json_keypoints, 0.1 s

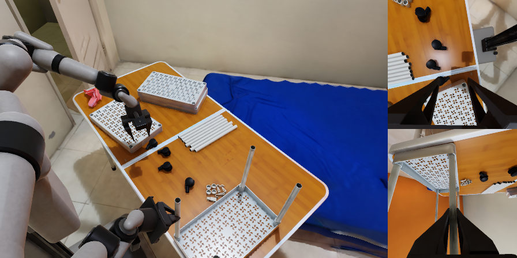R 263 -232 179, 74 -6 -67, 9 100 1, 15. L 335 138 138, -7 -35 -94, -99 17 1, 58. Camera 134 -507 860, 40 56 -73, 82 -58 0
{"right": {"points": [173.8, -224.4, 258.8, 261.2, -249.3, 178.6, 264.3, -214.9, 178.7]}, "left": {"points": [343.1, 179.5, 250.3, 296.7, 144.6, 138.4, 373.3, 131.6, 137.6]}}

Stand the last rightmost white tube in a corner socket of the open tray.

{"right": {"points": [173.9, -224.1, 254.7, 261.8, -241.2, 174.1, 263.5, -221.3, 174.2]}, "left": {"points": [343.0, 179.5, 250.1, 296.4, 144.7, 138.1, 373.1, 131.6, 137.3]}}
